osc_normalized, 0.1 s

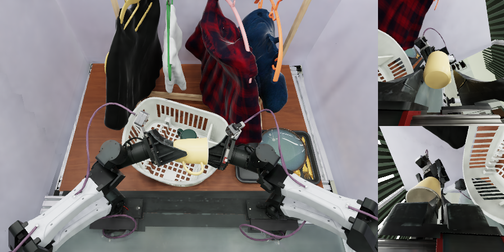R 122 -11 284, 33 94 6, 1 5 -100, 6. L 122 51 326, 32 -93 17, -50 -2 87, 86. Camera -151 30 965, 48 0 -88, 1 -100 1

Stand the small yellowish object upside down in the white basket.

[0.000, 0.000, 0.000, 0.000, 0.000, 0.000, 1.00, 0.000, -0.001, -0.003, 0.000, 0.000, 0.000, -1.00]
